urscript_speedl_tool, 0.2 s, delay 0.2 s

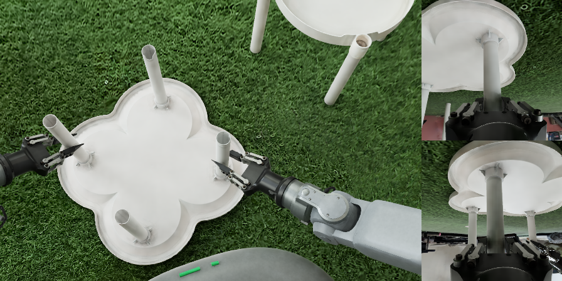R 20 1102 322, -76 37 53, -57 0 -82, 28. L -310 1107 362, 67 53 52, -61 -1 79, 28. Camera 1248, 0 95 31, 100 0 0

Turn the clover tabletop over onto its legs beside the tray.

speedl(in_tool([-0.083, -0.019, -0.021, -0.01, 0.01, -0.01]), a=5) # right
rq_move(255) # right
speedl(in_tool([-0.068, 0.002, -0.049, -0.01, 0.02, -0.02]), a=5) # left
rq_move(255) # left
